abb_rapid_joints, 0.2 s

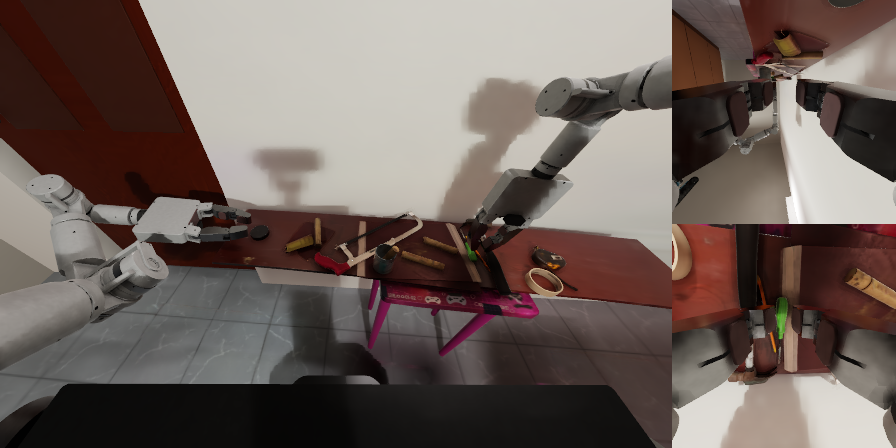R joints 37 84 -80 -66 -7 -62 8, 533 -482 60, 0 10 -99, 9 99 10, 35. L joints -137 -80 54 -64 -68 125 -102, 562 291 134, 8 -98 -20, 100 8 4, 46. Torso joints 97. Base. Camera 59 0 633, 71 0 -70, 0 -100 0
T_ROB_R: MoveAbsJ [37.4,83.7,-80.0,-65.8,-7.0,-62.2,7.7], vmax, fine, tool0;
T_ROB_R: g_MoveTo 35.2;
T_ROB_L: MoveAbsJ [-136.6,-79.6,53.8,-63.6,-67.6,125.3,-101.7], vmax, fine, tool0;
T_ROB_L: g_MoveTo 46.1;
Set_torso [97.1];
Set_base [0.0,0.0,0.0];

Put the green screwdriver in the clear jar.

T_ROB_R: MoveAbsJ [38.2,82.5,-80.2,-68.6,-6.6,-59.8,7.7], vmax, fine, tool0;
T_ROB_R: g_MoveTo 36.0;
T_ROB_L: g_MoveTo 45.4;
